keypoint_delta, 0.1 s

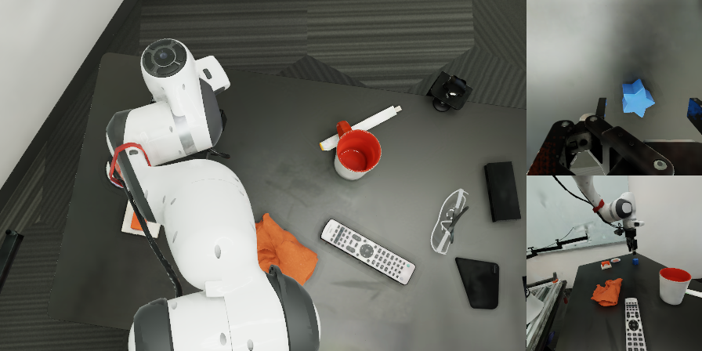R -143 1215 383, 1 100 1, -97 1 26, 83. Camera 1308, 0 98 22, 100 0 0

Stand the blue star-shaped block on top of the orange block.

R507524524502500499492498497
